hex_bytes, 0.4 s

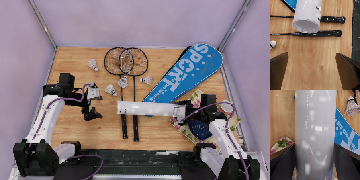R 217 873 386, -77 52 36, 4 -53 85, 64. L -156 783 362, 86 50 8, 9 0 -100, 87. Camera 982, 0 86 50, 100 -1 0

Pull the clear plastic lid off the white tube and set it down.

80380180680D8097FD8117FF8008047FF7F77F3014
